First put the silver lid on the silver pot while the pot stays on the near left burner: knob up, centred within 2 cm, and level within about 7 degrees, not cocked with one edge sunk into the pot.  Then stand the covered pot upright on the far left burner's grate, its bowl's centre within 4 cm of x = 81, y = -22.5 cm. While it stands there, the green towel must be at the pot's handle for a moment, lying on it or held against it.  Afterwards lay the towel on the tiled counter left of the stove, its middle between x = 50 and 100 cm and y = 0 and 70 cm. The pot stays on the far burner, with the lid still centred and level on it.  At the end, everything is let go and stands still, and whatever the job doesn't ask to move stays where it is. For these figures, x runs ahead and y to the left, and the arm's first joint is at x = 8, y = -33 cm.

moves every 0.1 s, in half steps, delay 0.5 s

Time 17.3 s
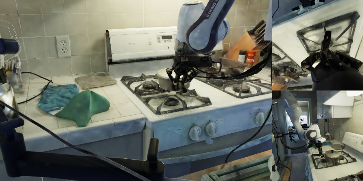C522 R546587473498598522400500492020e597446392

R503506495
R503506495
R503506495
R503506495
R503506495
R501488496
R499468496
R494446506
R484426516
R459416542
R435412566
R414428588503496503490
R399450601
R392480605
R391502607
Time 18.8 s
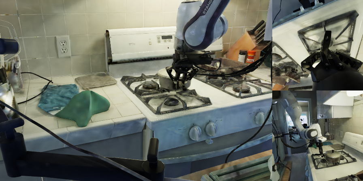C522 R545583476500598520400501494020e597446393

R399516601
R410522593
R430528572
R447532552
R463526530
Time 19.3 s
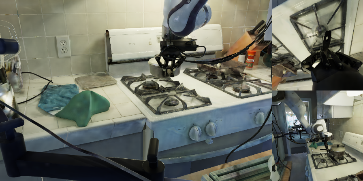C522 R532577491499598521400500494020e593450400

R472518519
R477506513505498503490
R481508506
R484508501
R483508499
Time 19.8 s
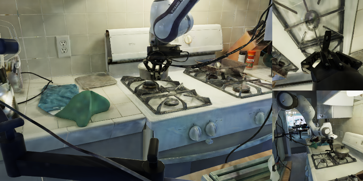C522 R523588503499598519400500493020e587459415

R484508497
R484508497
R484508497501498502525
R484506497501498502525
R484506497501498502525
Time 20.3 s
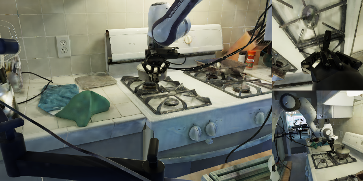C522 R522588504499598520400501493020e586461417

R484502497503498503516
R485492498503500503508
R491488499
R497488499
R502490499
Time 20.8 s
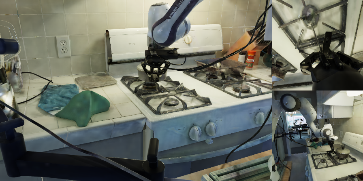C522 R522590504499598520400501493040e585461417

R506492498
R505492496
R505494494
R505496494
R504498492
